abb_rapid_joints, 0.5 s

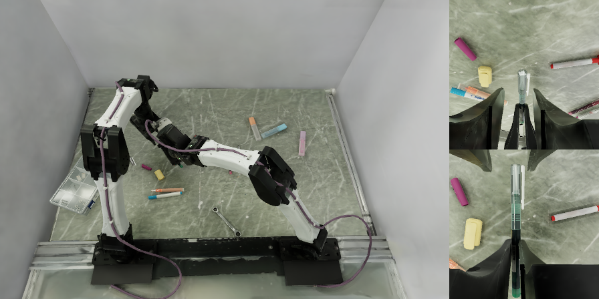R joints 58 131 105 -22 12 12, 333 170 86, 53 46 -71, 65 -76 0, 9. L joints -7 124 109 -75 0 -49, 394 230 108, 3 -1 -100, 67 -74 3, 32. Camera -179 18 968, 52 -4 -85, -3 -100 3
T_ROB_R: MoveAbsJ [57.6,130.7,105.4,-21.8,11.7,11.8], vmax, fine, tool0;
T_ROB_R: g_MoveTo 8.7;
T_ROB_L: MoveAbsJ [-7.0,123.7,109.4,-74.9,-0.3,-49.3], vmax, fine, tool0;
T_ROB_L: g_MoveTo 31.7;

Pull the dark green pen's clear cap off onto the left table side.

T_ROB_R: MoveAbsJ [57.6,130.7,105.6,-21.9,11.4,11.8], vmax, fine, tool0;
T_ROB_R: g_MoveTo 0.0;
T_ROB_L: MoveAbsJ [-7.2,124.3,109.2,-74.7,-0.4,-49.5], vmax, fine, tool0;
T_ROB_L: g_MoveTo 32.5;
